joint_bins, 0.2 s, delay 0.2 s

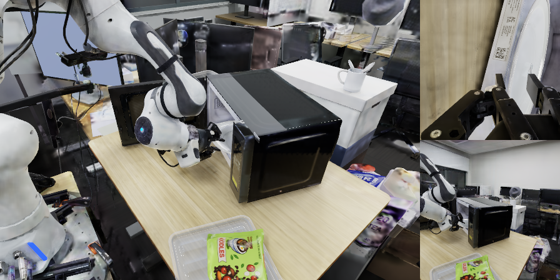R joints 42 26 -42 -137 156 142 -57, 595 -9 75, 81 13 -57, 56 8 82, 33. Camera 139 -591 624, 47 66 -58, 81 -58 0

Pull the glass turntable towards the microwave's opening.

122 140 133 129 138 101 125 94
